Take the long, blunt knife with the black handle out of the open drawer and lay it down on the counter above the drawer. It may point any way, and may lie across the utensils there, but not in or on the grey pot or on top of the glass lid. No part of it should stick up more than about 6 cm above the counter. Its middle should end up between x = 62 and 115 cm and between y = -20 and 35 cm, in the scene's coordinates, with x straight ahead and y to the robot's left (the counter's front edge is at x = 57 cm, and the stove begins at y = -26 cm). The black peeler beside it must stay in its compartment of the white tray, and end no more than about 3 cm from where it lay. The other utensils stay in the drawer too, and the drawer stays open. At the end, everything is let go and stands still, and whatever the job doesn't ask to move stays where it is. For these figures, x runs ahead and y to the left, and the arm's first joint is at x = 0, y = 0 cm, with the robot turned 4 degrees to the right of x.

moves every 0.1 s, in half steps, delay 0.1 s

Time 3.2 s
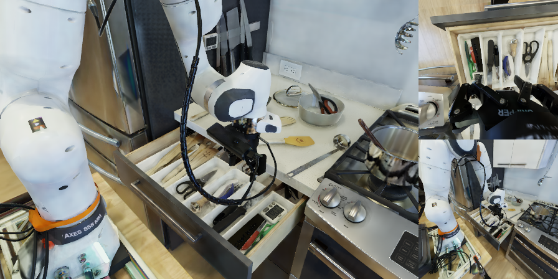C536 R523658413496600497438500578084e468501377

R485576464504502493500e545538515
R486554472506500494500e535530507
R490534482504500496500e523518503
R496514490e511508497
R500502497
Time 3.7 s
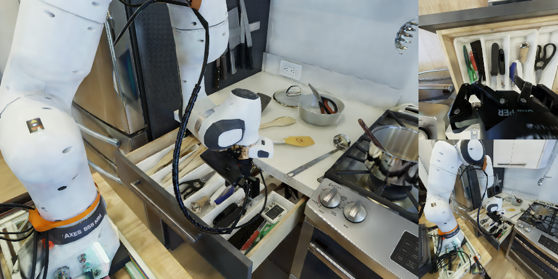C536 R520672407499600498439501579084e476508380

R501496499
R501494499
R501494499
R501494499
R499496499
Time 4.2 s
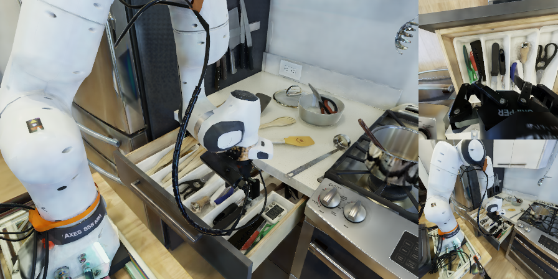C536 R520672407499600498439501579084e476508381

R497496497
R496496499
R497496500
R499494501
R500494500
